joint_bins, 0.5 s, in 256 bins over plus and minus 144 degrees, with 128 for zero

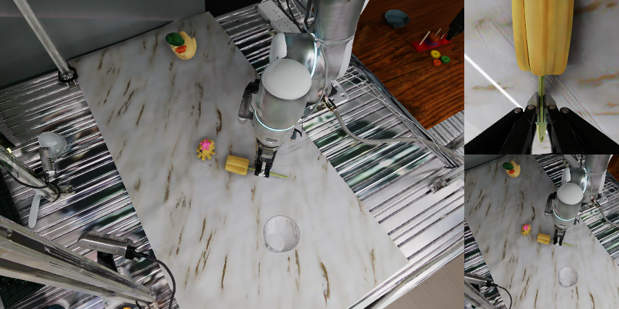R joints 30 -21 13 147 -21 77 102, 327 213 22, 1 0 -100, -63 -77 0, 2. Camera 613 510 896, -24 -39 -89, -88 47 3

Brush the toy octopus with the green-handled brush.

126 131 132 127 132 124 126 0
